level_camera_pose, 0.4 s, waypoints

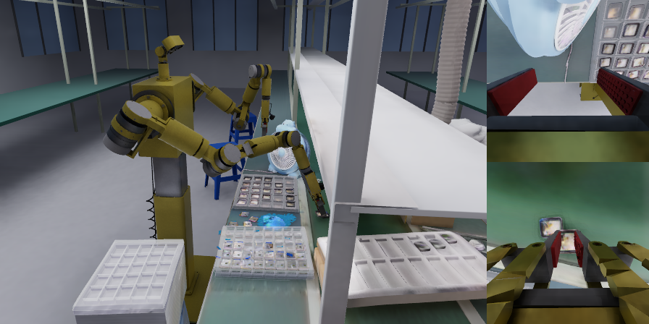R 330 716 1369, 38 92 5, 14 -1 -99, 20. L 116 543 1920, -2 100 0, -12 0 -99, 83. Camera 761, 0 34 94, 100 0 0
R583679592538592505514499401020 L529636730498600500488500401083

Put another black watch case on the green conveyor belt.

R587679587539592505512500401028
